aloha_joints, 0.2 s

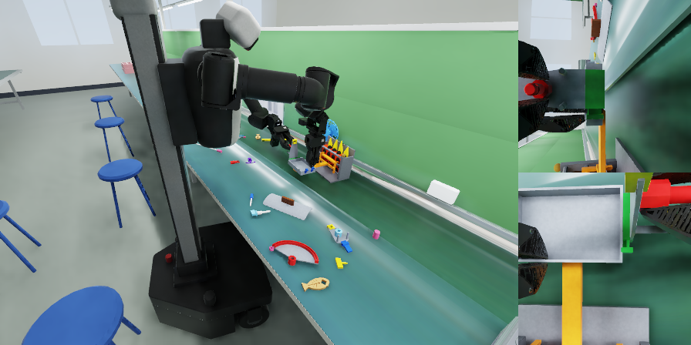R joints 93 -170 -73 -84 -36 61 44, 451 -11 68, 0 1 -100, 99 13 0, 3. L joints 111 124 57 -81 -118 44 33, 388 100 123, 13 -96 -26, 99 12 2, 20. Camera -78 -940 647, 23 83 -51, 96 -27 0
[1.944, 2.165, 0.989, -1.413, -2.054, 0.774, 0.580, 0.21, 1.629, -2.969, -1.273, -1.472, -0.628, 1.073, 0.776, 0.03]

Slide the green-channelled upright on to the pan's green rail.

[1.944, 2.171, 0.993, -1.402, -2.043, 0.771, 0.586, 0.07, 1.629, -2.969, -1.273, -1.472, -0.628, 1.073, 0.776, 0.00]
